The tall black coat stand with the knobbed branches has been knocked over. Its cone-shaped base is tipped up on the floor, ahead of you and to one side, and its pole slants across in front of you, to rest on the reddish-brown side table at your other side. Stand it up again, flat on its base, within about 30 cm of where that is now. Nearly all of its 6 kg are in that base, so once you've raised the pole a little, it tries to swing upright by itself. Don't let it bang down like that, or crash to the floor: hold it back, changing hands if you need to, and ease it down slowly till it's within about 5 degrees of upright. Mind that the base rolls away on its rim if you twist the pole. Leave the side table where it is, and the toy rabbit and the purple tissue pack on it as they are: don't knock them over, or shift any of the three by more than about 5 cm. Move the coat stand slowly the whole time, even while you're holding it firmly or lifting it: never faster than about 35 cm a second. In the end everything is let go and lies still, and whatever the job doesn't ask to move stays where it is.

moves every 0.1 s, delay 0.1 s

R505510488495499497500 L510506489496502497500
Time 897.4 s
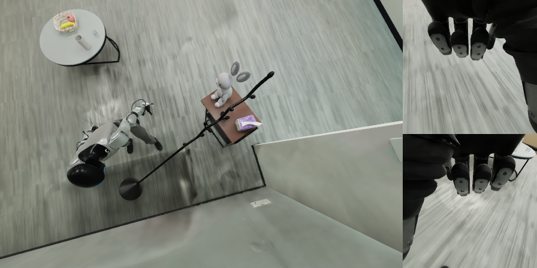C581 R255803298509598481554479419091e291736258 L378796352533591474493530595093e371726306

R510520476491498494500 L520513478491504495500
R517528461486497491500 L526513472489505493500
R521530455484496490500 L527509474490506492500
R520529447486491489500 L529505476491506492500
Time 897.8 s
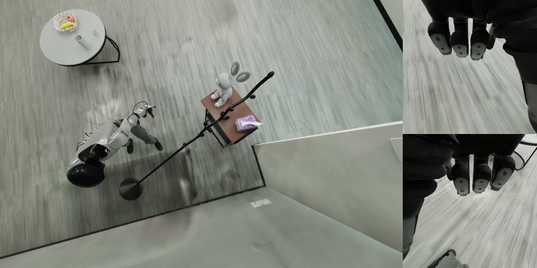C581 R261811288518593468554464424091e291736258 L385800345537585463499540592093e372726305

R517526444489485489500 L529505475492506492500
R521524442492481488500e491497495 L527504474491505492500
R522521448495480489500 L527503474491505492500
R526518449495480489500 L527501474491505492500
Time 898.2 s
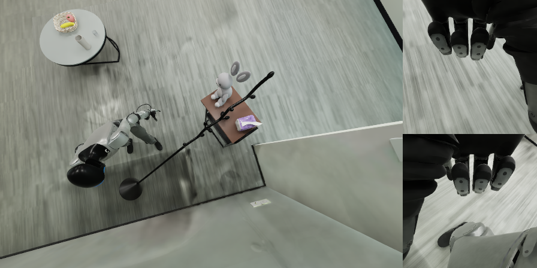C581 R267819269536586464561449440091e289736256 L393802336542577452508549587093e372725306

R527516452495480490500 L527501472491505492500
R531514451494479490500 L527500470491505492500
R531512452494479491500 L526499471491505492500
R533509453494478491500 L525498470491505492500
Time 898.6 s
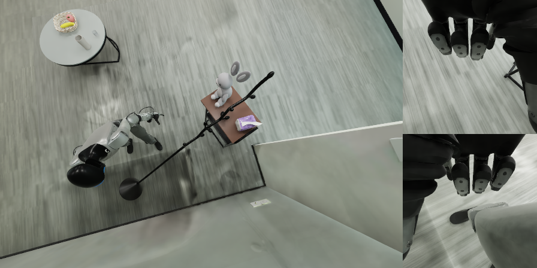C581 R274823256551580469567441456091e288737253 L400802327545569443516556581093e372725306

R534508454494478492500 L525497470490505492500
R536506456494478493500 L527496466489505491500
R536504457493478494500 L525496466489505492500
R537501458493477495500 L526495464489505491500
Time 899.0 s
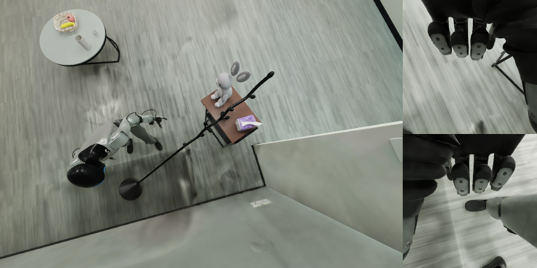C581 R284825242563575479571434477091e286737248 L406802318547560435524563574093e372725306

R537499458492477495500 L525494464489504491500
R537497459491477496500 L524492464489504491500
R538496460490478496500 L523492463489504491500
R538495460490478497500 L523491463489504491500
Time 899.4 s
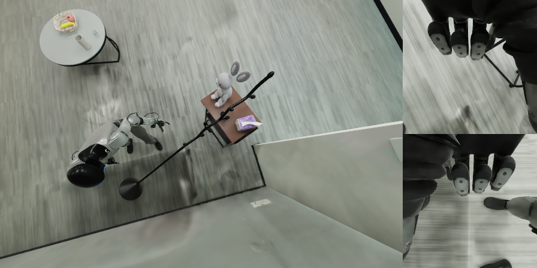C581 R295825228570571493572430505091e286739243 L413800306548547425533569564093e373726305

R537493460489478498500 L521491463488503492500
R537491461488479499500 L520490463488502492500
R537490461487479499500 L520489462487502492500
R536488460486480500500 L519488461487502492500
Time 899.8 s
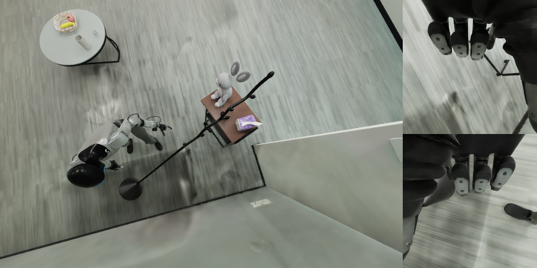C581 R304823219570571501569432526091e286740239 L417798297548536420538574556093e373727304

R535486460485480501500 L518487461487502492500
R535484460484481501500 L517487460487502492500
R535483460484481501500 L517487460487501492500
R534482459483482502500 L516487460486501493500
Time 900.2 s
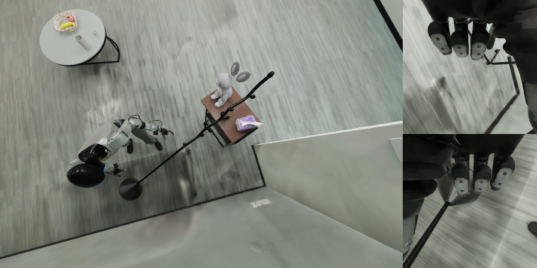C581 R313820208566575506562440551091e288741234 L421796286549522416544578545093e373729303

R534480459482483502500 L515486459486500493500
R533478458481484503500 L514487459486500493500
R532476458480485503500 L513487458485499494500
R530476460481486502500 L512489462487499495500
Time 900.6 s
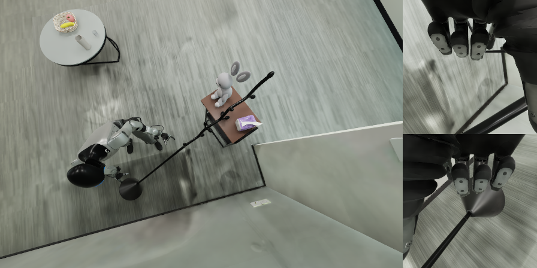C581 R321815197560579505554455571091e290742229 L424794273550507414547581534093e374732299

R527477464482488502500 L510489465488499496500
R523479469485491501500 L508491471490499496500
R520481474487493500500 L507492476491499497500
R516485480491496498500 L506493484494499497500
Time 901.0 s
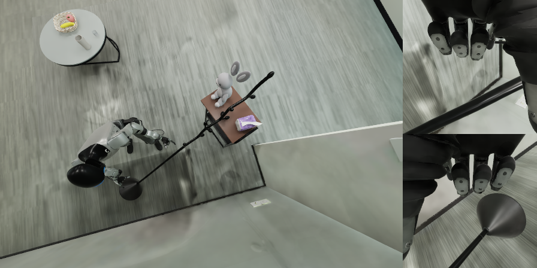C581 R327811189555583499546471584091e292743225 L426793264552497415548584526093e374734296

R514488485494497497500 L506493489496500497500
R512489487495499497500 L506493491497500497500
R512489487495499497500 L506492491497501497500
R512489487495499496500 L506492491497501497500
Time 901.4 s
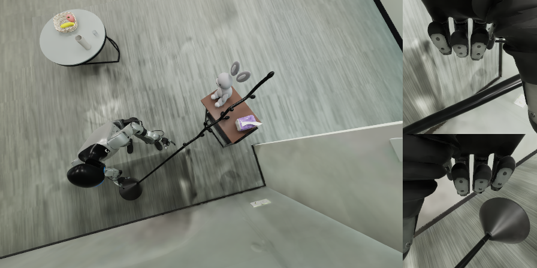C581 R327810188554584498545473585091e292743225 L426793263552496415548584525093e374735295

R513489487496499496500 L506492491497501497500
R510492490497499497500 L505494493498500497500
R506495494 L503496495
R502498497 L502498498
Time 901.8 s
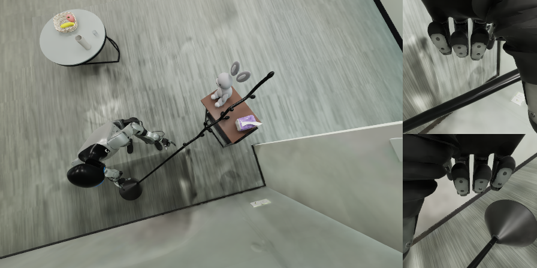C581 R330808185557582496543474586091e293743224 L427791262552493415549584524093e374735295

R501499498
R500499499
hold
hold
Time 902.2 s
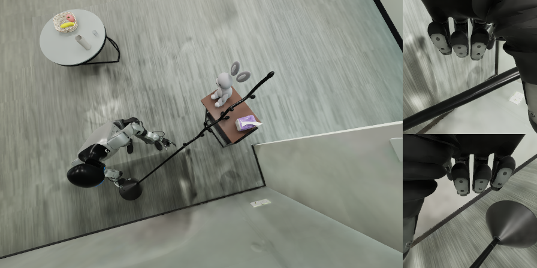C581 R330808185557582495543475587091e293743224 L427791261552492415550583523093e374735294

hold
hold
L509509492503498503481
L518517483506495505481
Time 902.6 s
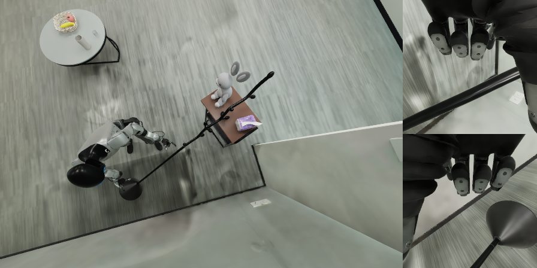C581 R330808185557582495543475587091e293743224 L428791261552493415550583524088e375736294

L517519486507495506494
L518517487507495506484
L522517484507495505483
L516512487505497504494
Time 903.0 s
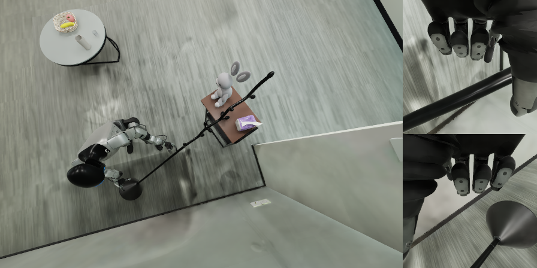C581 R330808185557582495543475587091e293743224 L434796254557501418544584531061e380738287

L512509490503498503491
L512506490502498502490
L510504491502499501460
L505502498501499501460
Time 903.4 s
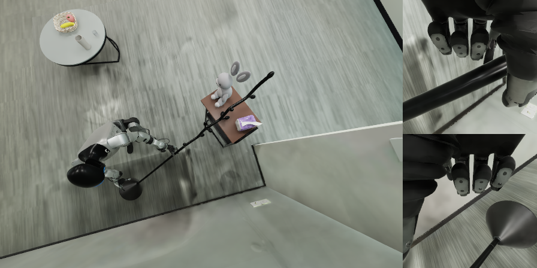C581 R330808185557582495543475587091e293743224 L439799248558505419541584534035e386740281

L502500501501500500480
L502500500500500500491
L502500500500500500491
L501500501501500500491
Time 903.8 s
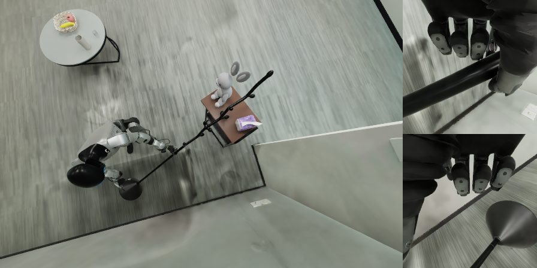C581 R330808185557582495543475587091e293743224 L440799248558505419541584535012e386740280

R503499500499499499500 L499497499
R507497501 L497493497500500499491
R513494502498497497500 L493486492499501497491
R518491503497496496500 L490481487499502495491
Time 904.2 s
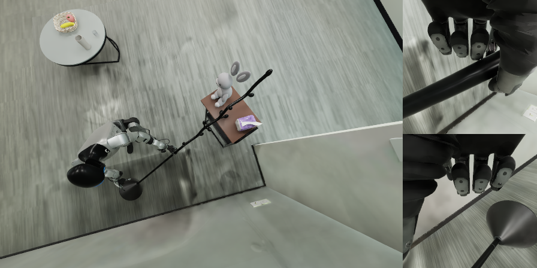C581 R331807185558581495542475587091e293743224 L438799249559507420540584537011e384740282

R523488504496495495500 L487475480498504494492
R525487504495495494500 L486471478499504493492
R526486504495495494500 L484468474498505493492
R526485504494495494500 L483467471497506492493
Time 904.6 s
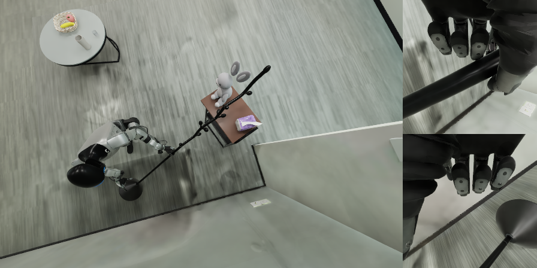C581 R337804186562578495537477590091e293743224 L434793246558506419544581538010e380739286

R526483504494495493500 L484467470498506492493
R525483504494495493500 L484468469497506492493
R525482503494495493500 L484469470497506493493
R526481504493495494500 L484471472498505493493
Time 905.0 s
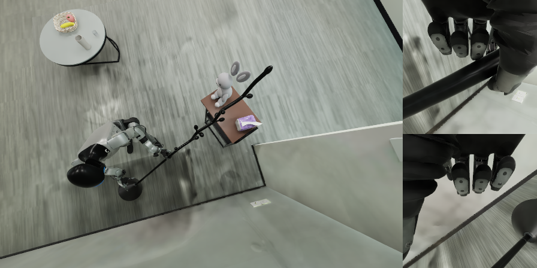C581 R345799188567574494530480593091e294744225 L428784238554503416552577536010e376738289

R525480504493496494500 L484472472498505494493
R524480504493496494500 L484473471498505494493
R523480503493496493500 L484473470498506494493
R523479503492496493500 L484473469498506494493
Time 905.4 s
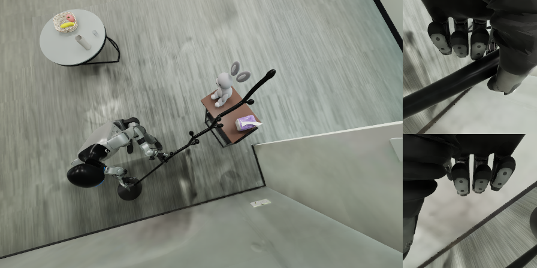C581 R352793189572569492525486596091e296745225 L423776230549500413558574533010e375738288

R523479503492497494500 L484474469498507494493
R523478503491497494500 L484475469498507495493
R521479502491497494500 L485477469498506495493
R519479502491497495500 L485477469498506495493
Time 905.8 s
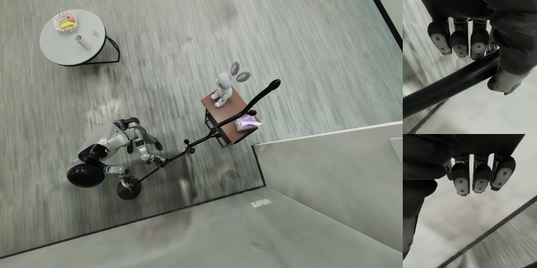C581 R358787189576563488521493598091e298746225 L419769220542497409565570528010e375739286

R519479501491498495500 L485479470498506496493
R519479501491498495500 L486480471498506496493
R518480501490498496500 L485480470498507496493
R517481501490498496500 L484479468498508496493
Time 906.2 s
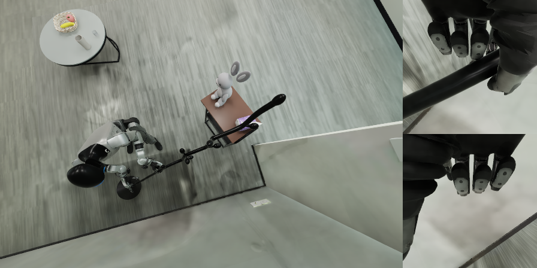C581 R364781189579558483519502598091e300747225 L415763211537496407570567525010e377741281

R516482501490498496500 L483479468498508496493
R515482501490498497500 L482479467498508496493
R514484501490499498500 L482480468497508495493
R514485501490499499500 L483481469497509496493
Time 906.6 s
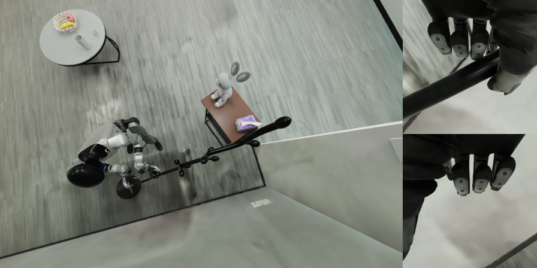C581 R368776189581554478518513598091e302748225 L410758201529495405575563520010e378742274

R513487500490499499500 L484482471497509496493
R511489500491499499500 L484484474498508497493
R509491500493499499500 L486486479498506497493
R507493501496499499500 L490490487498504498493
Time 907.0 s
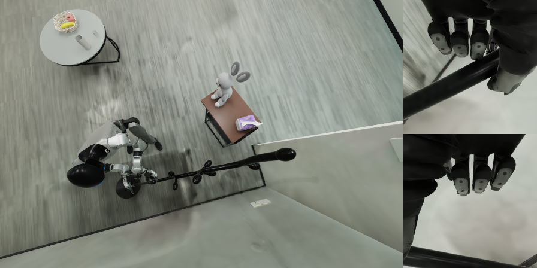C581 R371772189582551473517523596091e305748225 L406754193520494402579560513010e379742268

R507494501496499499500 L491491489498503498493
R507494501496499499500 L491491488498503499493
R507494500496499499500 L491490488498503498493
R507494500496499499500 L491490488498503499493
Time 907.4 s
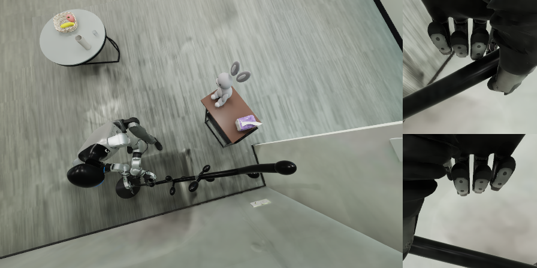C581 R372771189582551472517526595091e306748224 L405752190518494402580559511010e379742265

R507495501497500499500 L491491490498503499493
R506495501497500499500 L491491490498503499493
R506495501497499500500 L491491490498503499493
R506494500497499499500 L491491490498503499493
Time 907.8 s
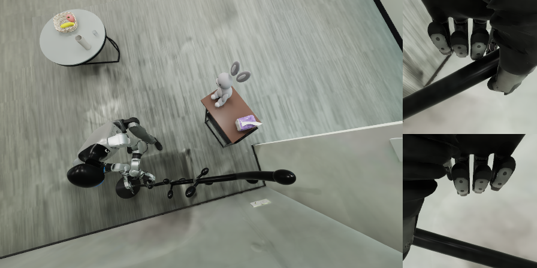C581 R373771189581550470517529594091e307749224 L403751188517494402581558510010e379742264

R506495501 L493492492498502499493
R505496501 L494493495498502499493
R505496501 L495494495498502500493
R505495501 L495494495497502500493
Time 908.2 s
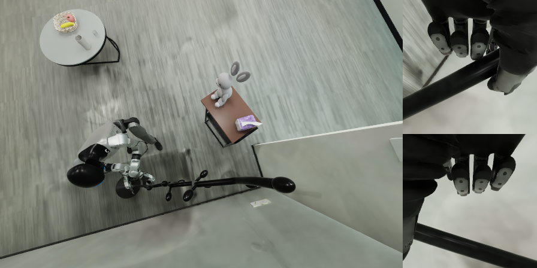C581 R373771188581550470517530594091e307749224 L402751187516494401581558509010e379742263

R505495501 L495494496
R503497501 L495494496
R502498500 L496494496
L497495497
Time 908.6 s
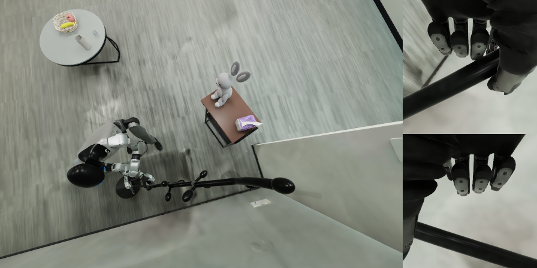C581 R374770189582549470516531594091e308749224 L402750187515493401581558509010e379742263

L498496498
L499497498
L500498499
hold
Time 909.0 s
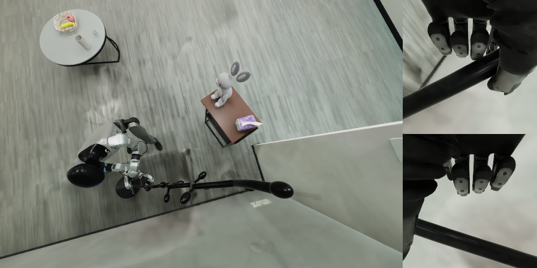C581 R374769189582549470516531594091e308749224 L401750186514492401581558507010e379742262

hold
hold
hold
R509506497500500501467
R517510494499500501467
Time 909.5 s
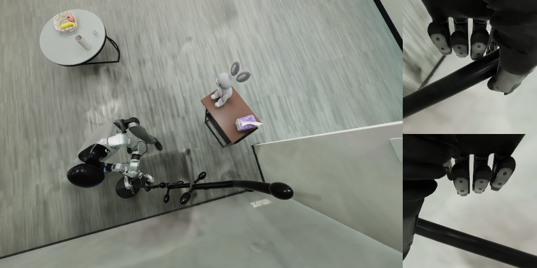C581 R374769188582548470516531594082e309749224 L401750186514492401581558507010e379742262

R519514493500500502489
R514514494
R509511496
R507510496501500501481
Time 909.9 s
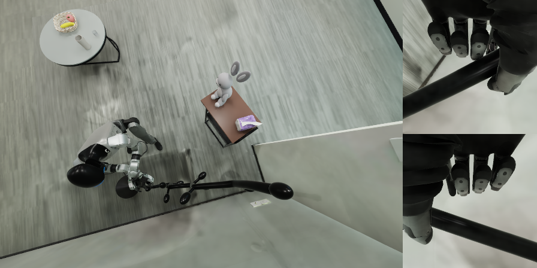C581 R381773186582549469516532593058e315749223 L401750186514492401581558507010e379742262

R506508496501500501481
R507506497501500500493
R506506497
R506506497
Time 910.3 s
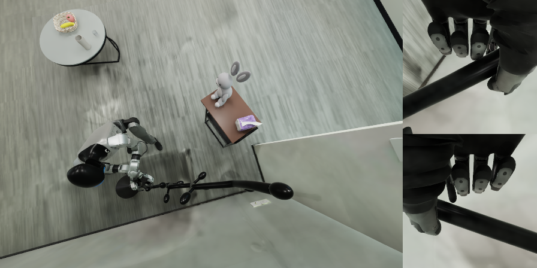C581 R383775185581550470515532593040e318749223 L401750186514492401581558507010e379742262

R506506496
R505505497
R503503497501501500461
R502503498501500500461
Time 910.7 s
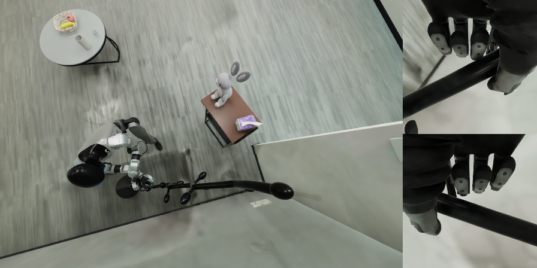C581 R385776184581549469516533593029e321749222 L401750186514492401581558507010e379742262

R501502499502500500486
R501502499502500500486
R501502499502500500486 L498499500
R501502499 L499499500
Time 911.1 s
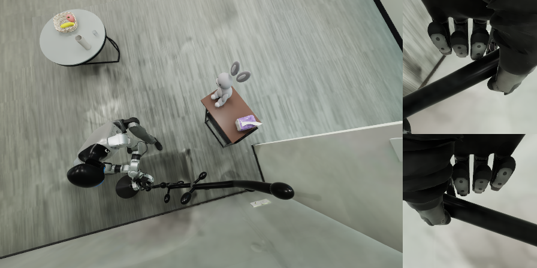C581 R385776184581549468516534593018e321749223 L401750186514492401581558506010e379742262

R501502499 L499499500
R501502499 L499499500
R501502499 L499499500
R501502499 L499499500
R501502499 L499499500
R501502499 L499499500
R501502499 L499499500
R501502499 L499499500500500500530
R501502499 L499499500500500500530
R501502499 L498500500501501499519
R501502501 L496505500504502499500
R501502501 L496505500503502499500
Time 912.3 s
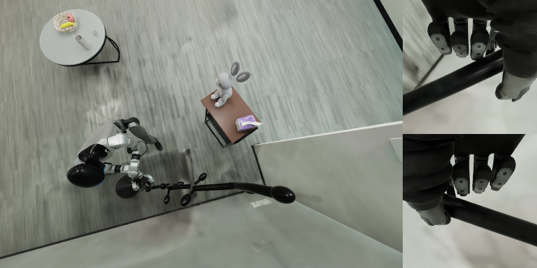C581 R385776184581549468516533593018e321749222 L402748186516490402581558507032e379742262

R501502501 L498503500
R501502501 L499502500
L500503504500501500520
L501503507499502500520
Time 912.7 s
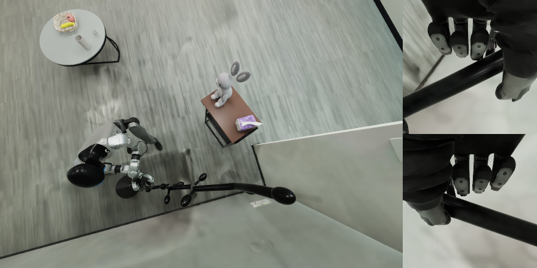C581 R385776184581549468516533593018e321749222 L401749186514491401581558507042e379742264

R498500499 L502502517496505499519
R496498496501501499490 L504500524493508498512
R492495493502502498490 L504501531490511498506
R488494490501503498490 L503498532488512498500
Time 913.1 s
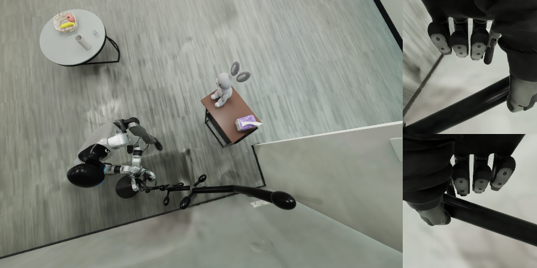C581 R384775182581549468517533593018e320749221 L402752195505488401583556497060e381741273

R484491487502504497490 L503497529488511498500
R482490486502504496490 L503495525489509498500
R479489485502504496490 L504496518491507498500
R478489486502504496490 L504498515494505498500
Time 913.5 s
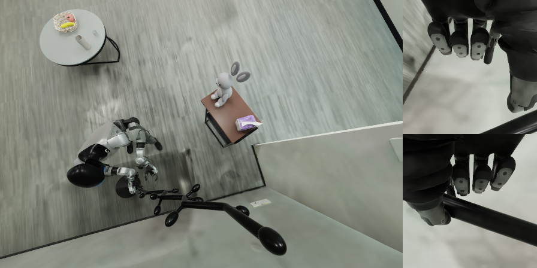C581 R379772178582546466521531593018e316749220 L403752203494478403582554482060e383739285

R477490486502504496490 L505498509497502499500
R476490486501504496490 L505499506
R476490486501504495490 L504499503
R476490487502504495490 L504500503
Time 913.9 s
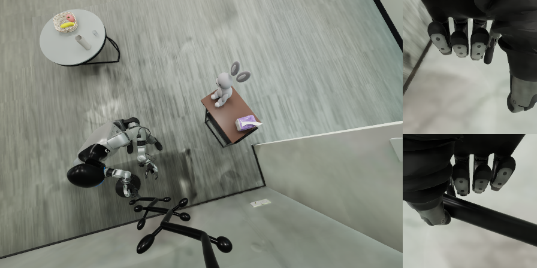C581 R372768173582543463527529592018e309748219 L403752206490474404582552477060e384737288

R475490487502504495490 L504500503
R475491488502504495490 L504500503
R475492489502504495490 L503500502
R475492490502504495490 L502500501
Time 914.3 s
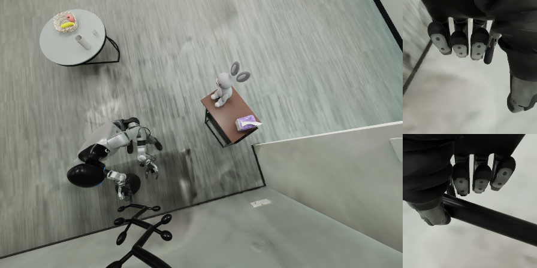C581 R362764168583538458533526590018e302745218 L404752206490474404582552478060e384737288

R474492490502504495490
R474493490502504495490
R473493491502503495490
R473494491502503495490
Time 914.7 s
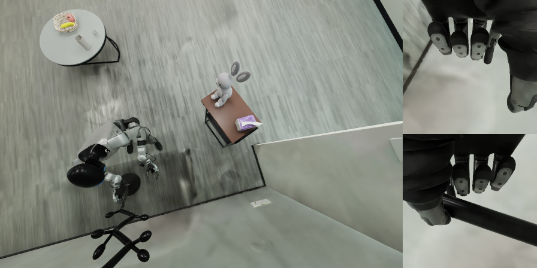C581 R353761164582534454540524589018e295743219 L404752206491474404582552478060e384737289

R473494493502503495490
R474495493501504496490
R473495494501504496490
R472495494501503495490
